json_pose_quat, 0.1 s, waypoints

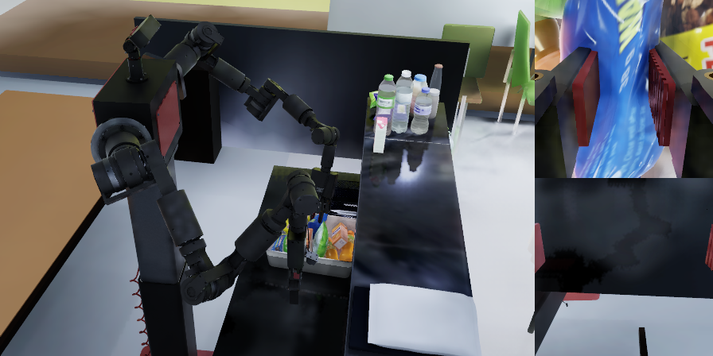R 449 -440 379, 1 1 -100, -4 -100 -1, 86. L 492 201 97, -12 -32 -94, -93 36 0, 22. Camera 488 -1562 1513, -8 82 -56, 99 10 0
{"right": {"position": [0.449, -0.440, 0.379], "rotation": [0.003, -1.000, 0.020, -0.003], "gripper": 0.086}, "left": {"position": [0.492, 0.201, 0.097], "rotation": [0.142, 0.556, -0.813, 0.099], "gripper": 0.022}}

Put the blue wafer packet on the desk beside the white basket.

{"right": {"rotation": [0.004, -1.000, 0.019, -0.003]}, "left": {"position": [0.491, 0.201, 0.111], "rotation": [0.142, 0.557, -0.812, 0.099], "gripper": 0.019}}
